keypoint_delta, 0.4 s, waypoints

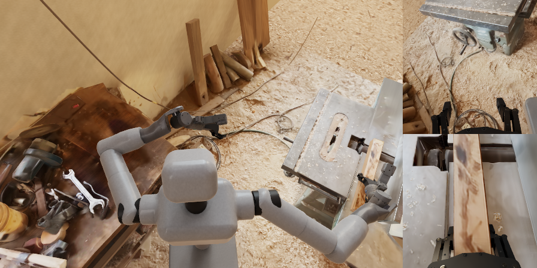R 818 1149 396, 42 66 63, 85 -4 -53, 49. L 85 956 584, 74 63 23, 4 30 -95, 72. Camera 1183, -2 87 50, 100 2 0

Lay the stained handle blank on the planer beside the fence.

R500509497535498478465501522 L500500500500501496500499504
